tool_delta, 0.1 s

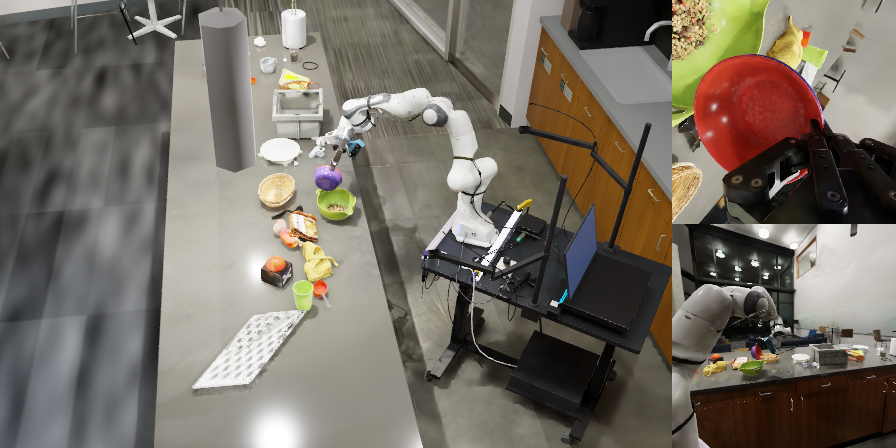R -28 2205 3023, -30 37 -88, 27 -85 -45, 5. Camera 2453, 0 64 77, 100 0 0

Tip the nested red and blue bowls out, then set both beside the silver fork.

R498477485524506476495
